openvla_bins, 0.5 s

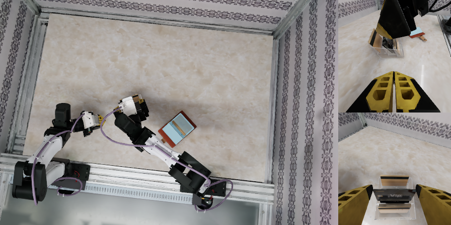R -168 -34 1364, -23 -67 70, 95 -32 0, 84. L -290 38 1392, 85 -14 51, 27 95 -18, 0. Camera 1451, 0 -18 -98

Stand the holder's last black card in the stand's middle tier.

129 132 137 121 130 128 216 128 128 128 128 128 128 0
